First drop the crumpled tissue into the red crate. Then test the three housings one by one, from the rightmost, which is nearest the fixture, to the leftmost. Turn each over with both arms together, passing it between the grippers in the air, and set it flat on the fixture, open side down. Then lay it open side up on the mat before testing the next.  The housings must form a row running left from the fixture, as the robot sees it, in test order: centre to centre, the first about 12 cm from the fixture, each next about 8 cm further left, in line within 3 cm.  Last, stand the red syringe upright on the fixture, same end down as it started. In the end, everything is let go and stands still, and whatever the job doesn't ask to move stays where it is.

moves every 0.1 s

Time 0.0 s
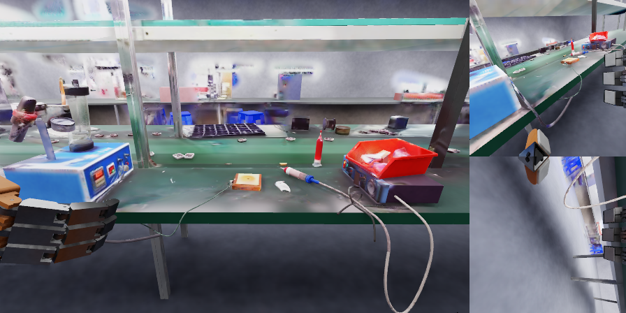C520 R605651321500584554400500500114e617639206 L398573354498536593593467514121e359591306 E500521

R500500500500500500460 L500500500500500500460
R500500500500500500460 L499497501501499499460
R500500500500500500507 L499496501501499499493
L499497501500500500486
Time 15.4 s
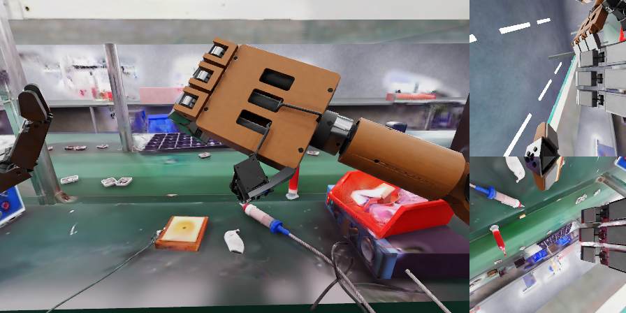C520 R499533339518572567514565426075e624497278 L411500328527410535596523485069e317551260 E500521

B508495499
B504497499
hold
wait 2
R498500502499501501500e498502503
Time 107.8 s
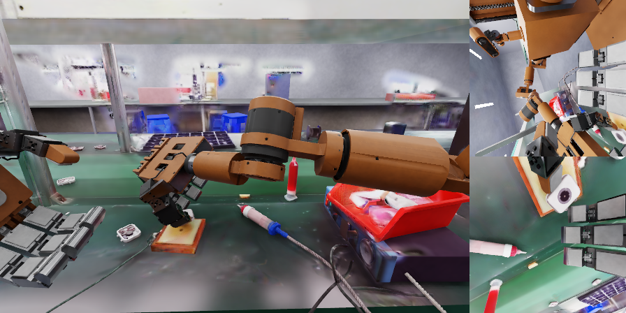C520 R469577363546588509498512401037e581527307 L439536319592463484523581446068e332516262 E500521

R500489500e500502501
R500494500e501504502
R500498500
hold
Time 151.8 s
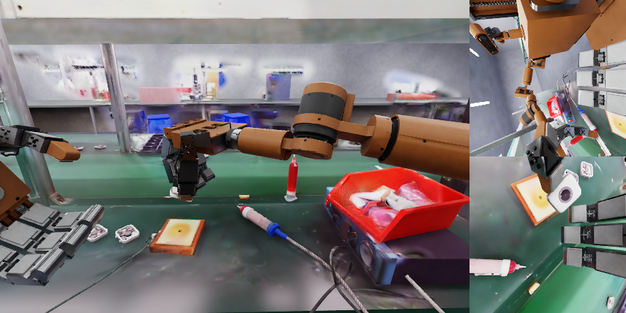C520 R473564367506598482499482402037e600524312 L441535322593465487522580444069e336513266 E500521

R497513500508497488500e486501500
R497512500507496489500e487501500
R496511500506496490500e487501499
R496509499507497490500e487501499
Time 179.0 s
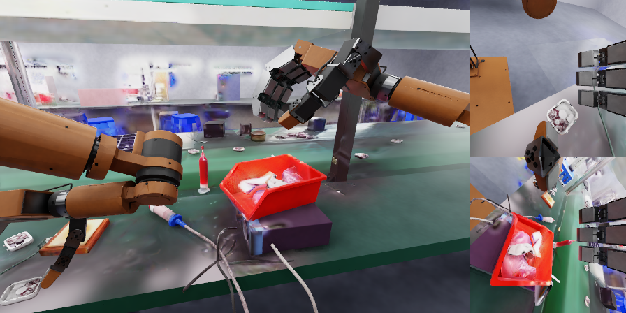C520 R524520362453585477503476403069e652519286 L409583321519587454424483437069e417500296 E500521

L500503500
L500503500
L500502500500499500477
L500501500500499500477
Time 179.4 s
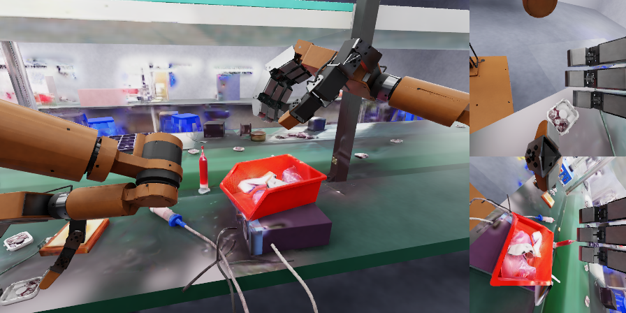C520 R524520362453585477503476403069e652519286 L408584321519587454425483436046e417500296 E500521

hold
hold
hold
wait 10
L500494500
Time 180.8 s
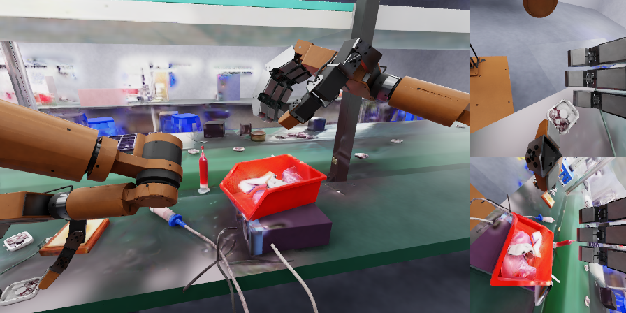C520 R524520362453585477503476403069e652519286 L408584321519587454425483436045e417500296 E500521

L500488500
L500489500
L500489501
L500487501
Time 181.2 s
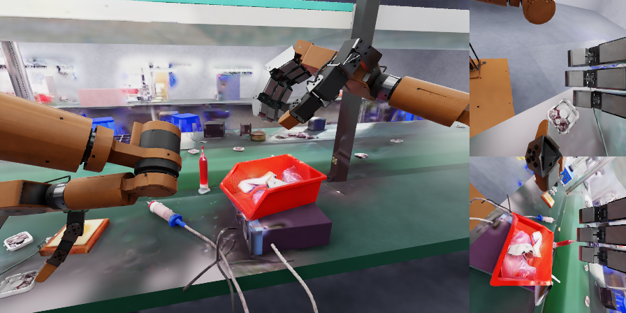C520 R524520362453585477503476403069e652519286 L408579321519586454425483436045e417498294 E500521

L500488500
L500488500
L500487500
L500489500
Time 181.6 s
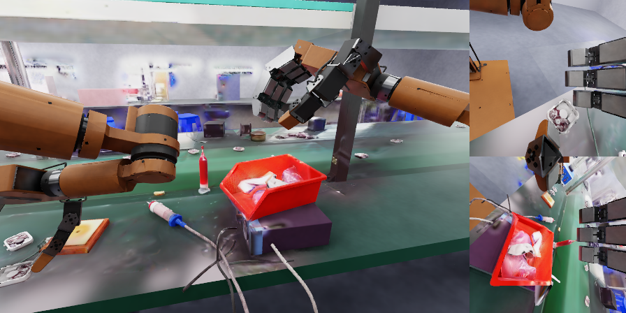C520 R524520362453585477503476403069e652519286 L408573321519586454425483436045e416496291 E500521

L500495501
hold
hold
hold
L494500506500500499500e494499500
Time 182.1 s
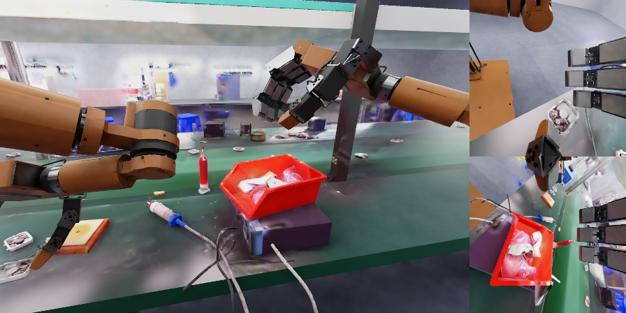C520 R524520362453585477503476403069e652519286 L408572321520586454425483436045e414496291 E500521

L476498523502499497500e481499502
L452496542503498496500e464499505
L426494552503497496500e453502506
L404493550502496499500e446504504
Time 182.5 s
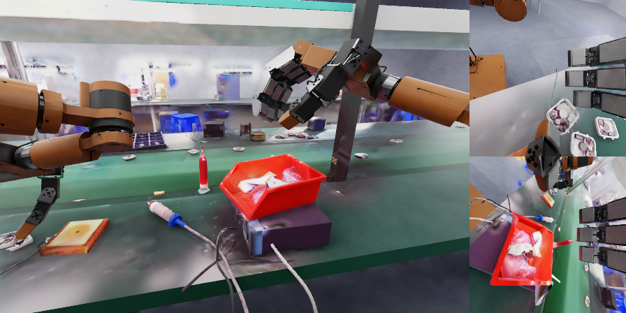C520 R524520362453585477503476403069e652519286 L383570339525587457426488433045e400496292 E500521

L390494538500496502500e445508503
L392496521497496504500e451510500
L409497508496497505500e461510499
L443499501497498504500e476507499
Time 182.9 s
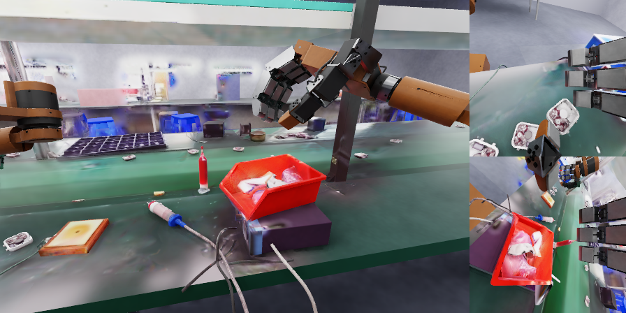C520 R524520362453585477503476403069e652519286 L343568346523586455431481430045e382499292 E500521

L478500500e491504500
L496501500
hold
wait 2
L500514502e498505504
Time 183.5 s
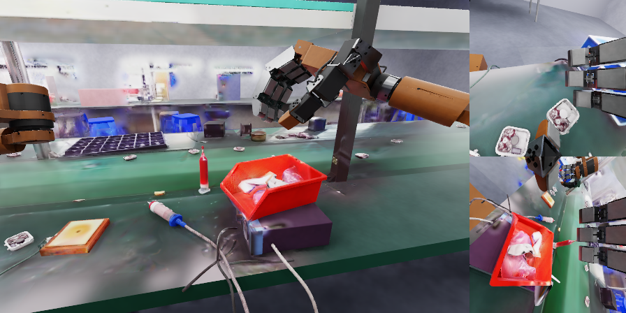C520 R524520362453585477503476403069e652519286 L340569346522586454431480430045e379500293 E500521

L501538504502501499500e494513512
L501543503502501498500e493514512
L500522500e496508506
L500505500
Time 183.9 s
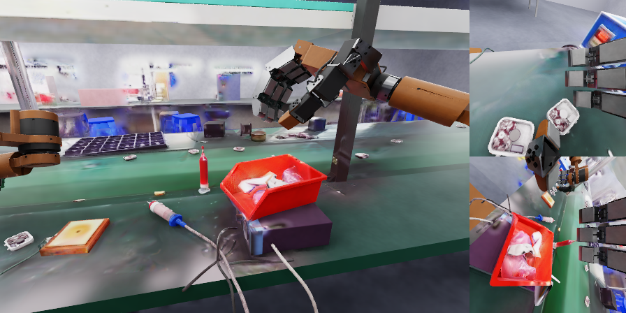C520 R524520362453585477503476403069e652519286 L340582347523586455430483430045e378504297 E500521

hold
hold
hold
L500501500500500500525
L500501500500500500525
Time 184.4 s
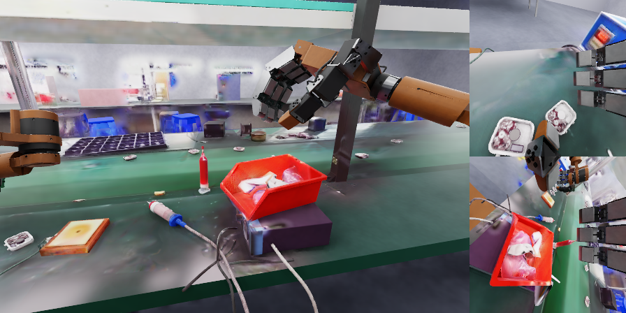C520 R524520362453585477503476403069e652519286 L340581347523586455430483430067e378504297 E500521

L500500500500500500505
hold
hold
hold
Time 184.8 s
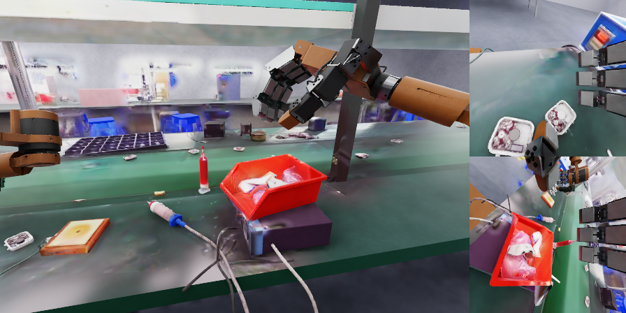C520 R524520362453585477503476403069e652519286 L340581347523586455430483430068e378504297 E500521

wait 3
L501496500
L501491500
L501489500
L501489501
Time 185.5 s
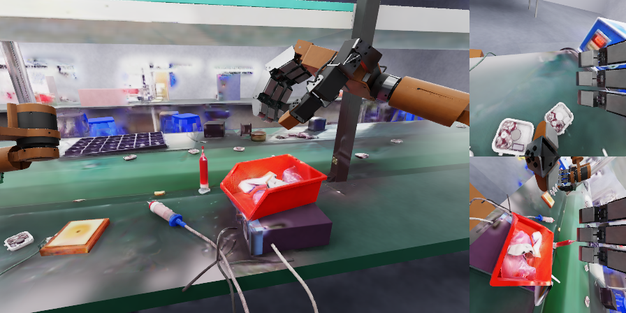C520 R524520362453585477503476403069e652519286 L340578348523586455430483430068e378503296 E500521

L501488501
L502488501
L502489501
L501489501
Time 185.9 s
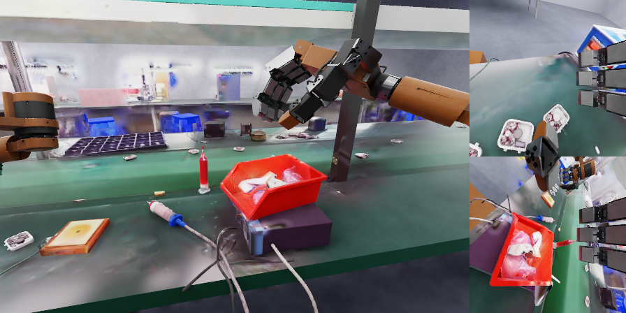C520 R524520362453585477503476403069e652519286 L341573348523586455430483430068e379501294 E500521

L500494501
hold
hold
hold
L508497502500503499500e501497496
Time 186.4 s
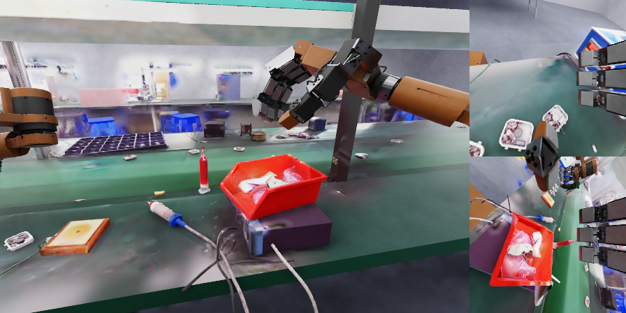C520 R524520362453585477503476403069e652519286 L341571348523586455430483431068e379500293 E500521

L529489506500511496500e503488487
L553478508501521494500e506477474
L570467505502529494500e509470462
L579460497502534497500e511468453
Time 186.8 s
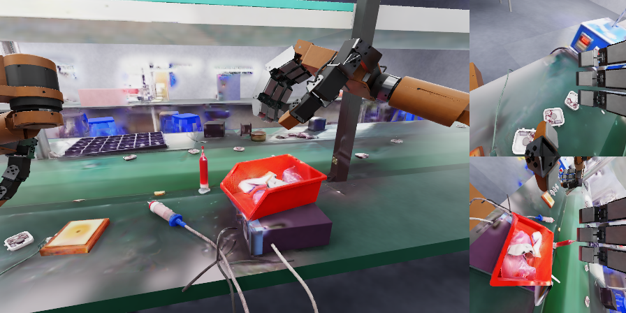C520 R524520362453585477503476403069e652519286 L365561350514585450409490459068e382491282 E500521

L576459488502534501500e511471451
L566462481503531504500e511476452
L549471480503524506500e509483460
L528484486502514505500e507491476
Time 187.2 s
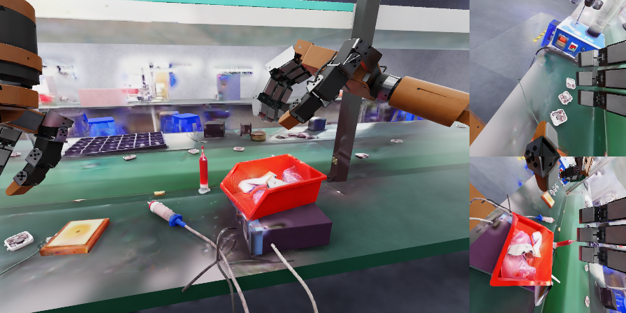C520 R524520362453585477503476403069e652519286 L390547344488587452401485497068e386482264 E500521

L510494495501505502500e503497491
L502499499
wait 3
B501503503
B502508506
B503513509
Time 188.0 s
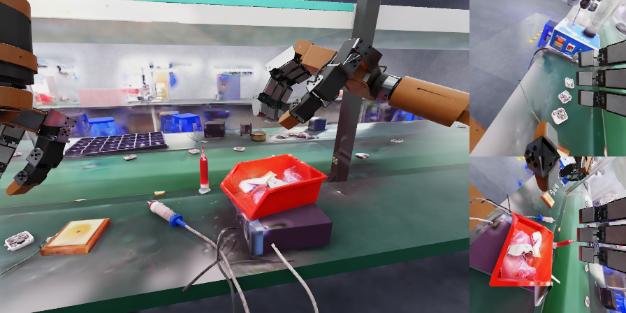C520 R523520362453585477503476403069e651519287 L391546343486587453401484500068e386481262 E500521

B505517510
B505519511
B506520512
B505520512
